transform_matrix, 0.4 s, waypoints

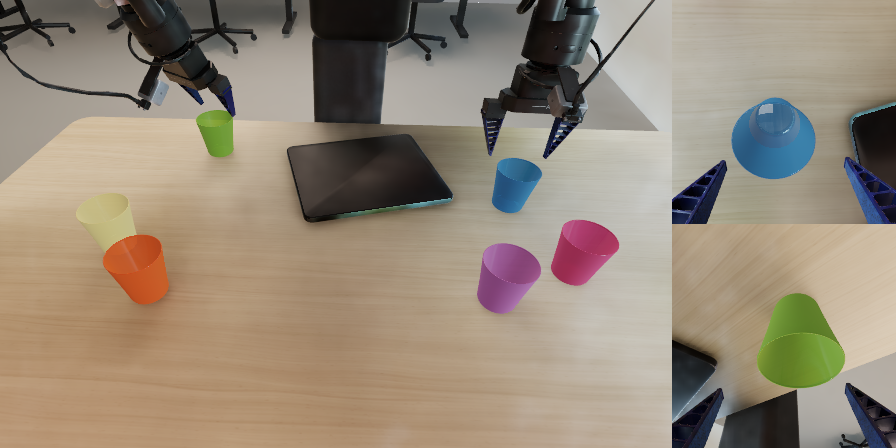R 204 -291 115, -25 22 -94, -57 -82 -4, 99. L 345 291 117, 15 -3 -99, 1 -100 3, 96. Camera 979 -6 497, -74 -3 -67, -5 100 1
right matrix: 0.784 -0.566 -0.253 0.204 -0.524 -0.823 0.217 -0.291 -0.331 -0.037 -0.943 0.115; gripper: 0.099
left matrix: 0.988 0.007 0.154 0.345 0.012 -1.000 -0.029 0.291 0.153 0.031 -0.988 0.117; gripper: 0.096

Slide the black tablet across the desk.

right matrix: 0.879 -0.474 -0.057 0.295 -0.418 -0.822 0.386 -0.236 -0.230 -0.315 -0.921 0.108; gripper: 0.069
left matrix: 0.996 0.071 -0.057 0.255 0.058 -0.978 -0.201 0.241 -0.070 0.196 -0.978 0.117; gripper: 0.052
